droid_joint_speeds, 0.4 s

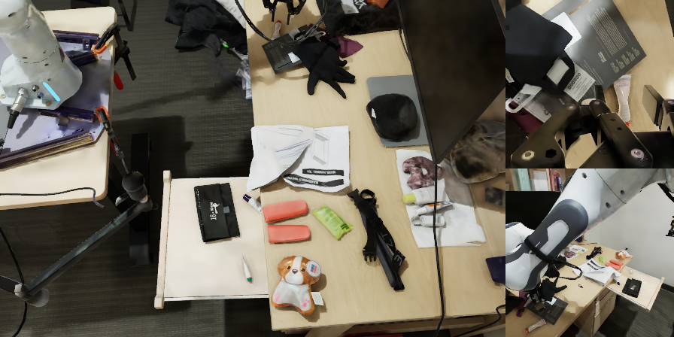R joints 16 45 0 -90 -7 131 -46, 655 166 99, -6 -12 -99, -93 38 1, 42. Camera 460 -835 1071, 5 46 -89, 99 -11 -1

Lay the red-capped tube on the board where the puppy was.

[0.12, 0.19, 0.02, 0.27, -0.05, -0.13, -0.02, 0.52]
